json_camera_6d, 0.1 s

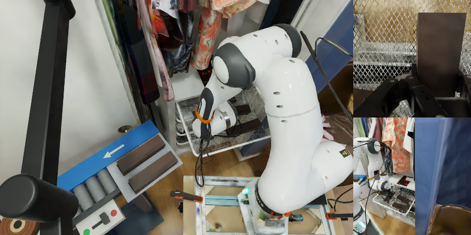R 141 55 1216, -1 46 89, -95 29 -16, 46. Camera 968, 0 -45 -89
{"arm": {"position": [0.141, 0.055, 1.216], "rotation": [0.326, 0.843, -0.428, -0.945, 0.287, -0.155], "gripper": 0.046}}

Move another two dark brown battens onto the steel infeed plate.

{"arm": {"position": [0.142, 0.044, 1.190], "rotation": [0.326, 0.843, -0.428, -0.945, 0.287, -0.155], "gripper": 0.006}}
